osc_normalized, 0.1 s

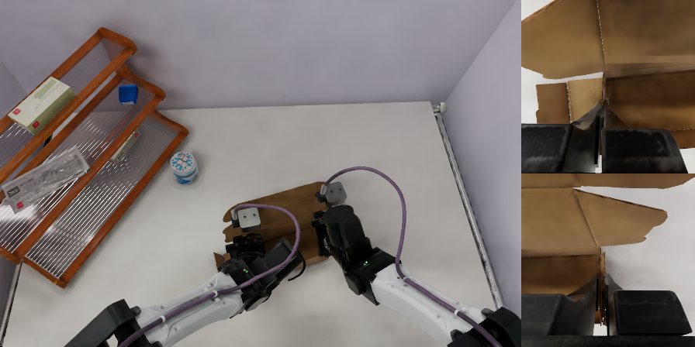R 351 -152 49, 71 18 -68, 24 -97 -1, 9. L 299 23 37, 69 11 -72, 17 -99 1, 1. Camera 58 13 918, 46 -3 -89, -4 -100 1

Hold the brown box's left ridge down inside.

[0.002, -0.001, 0.002, 0.000, 0.000, 0.000, 0.84, 0.000, 0.000, 0.000, 0.000, 0.000, 0.000, 1.00]
